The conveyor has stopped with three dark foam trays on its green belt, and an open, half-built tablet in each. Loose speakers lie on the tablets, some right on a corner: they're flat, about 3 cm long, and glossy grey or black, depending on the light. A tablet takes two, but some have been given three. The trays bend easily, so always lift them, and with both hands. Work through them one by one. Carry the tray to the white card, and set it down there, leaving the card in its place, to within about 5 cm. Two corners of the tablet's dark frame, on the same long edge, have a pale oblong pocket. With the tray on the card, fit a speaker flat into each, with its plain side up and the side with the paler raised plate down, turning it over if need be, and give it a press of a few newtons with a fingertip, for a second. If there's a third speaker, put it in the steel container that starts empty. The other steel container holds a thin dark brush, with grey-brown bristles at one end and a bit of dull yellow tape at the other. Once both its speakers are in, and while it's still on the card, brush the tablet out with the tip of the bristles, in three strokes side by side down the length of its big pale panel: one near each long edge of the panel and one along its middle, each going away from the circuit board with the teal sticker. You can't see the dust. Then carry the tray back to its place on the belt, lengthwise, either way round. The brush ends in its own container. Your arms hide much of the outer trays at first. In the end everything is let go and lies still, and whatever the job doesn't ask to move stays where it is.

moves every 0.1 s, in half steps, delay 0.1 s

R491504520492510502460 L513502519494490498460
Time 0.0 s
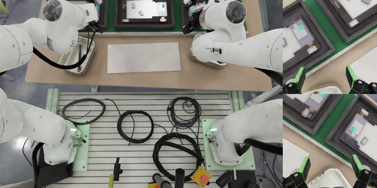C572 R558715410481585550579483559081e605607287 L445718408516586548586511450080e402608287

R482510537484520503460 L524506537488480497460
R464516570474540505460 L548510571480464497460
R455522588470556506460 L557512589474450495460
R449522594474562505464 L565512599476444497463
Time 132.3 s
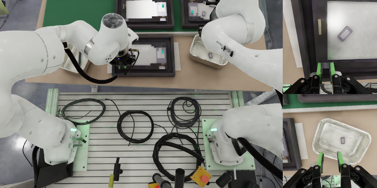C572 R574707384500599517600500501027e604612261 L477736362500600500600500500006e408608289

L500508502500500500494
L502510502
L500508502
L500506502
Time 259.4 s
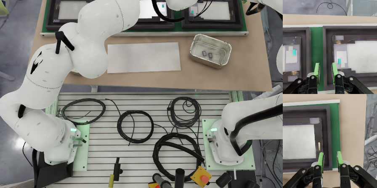C572 R626710437500595531600500500025e608609307 L554711437501587549600500498024e453653338

hold
hold
hold
hold
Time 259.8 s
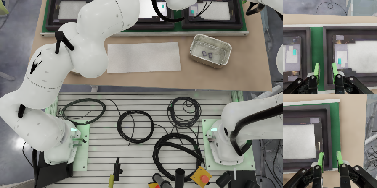C572 R626711438500595530600500500025e608609308 L554711437501587549600500499024e453653338

hold
hold
hold
hold
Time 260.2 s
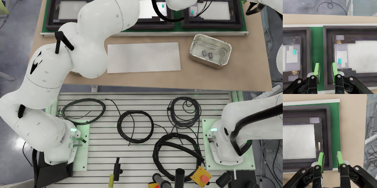C572 R626711438500595530600500500025e608609308 L554711437501587549600500499024e453653338

hold
hold
hold
hold
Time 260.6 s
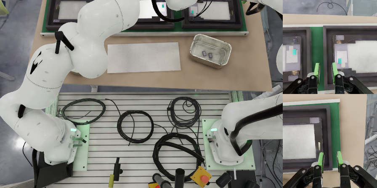C572 R626711438500595530600500500025e608609308 L554711437501587549600500499024e453653338

hold
hold
hold
hold
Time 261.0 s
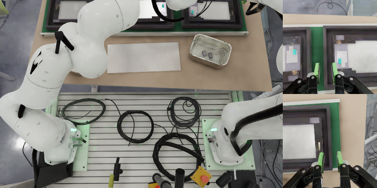C572 R626711438500595530600500500025e608609308 L554711437501587549600500499024e453653338

done
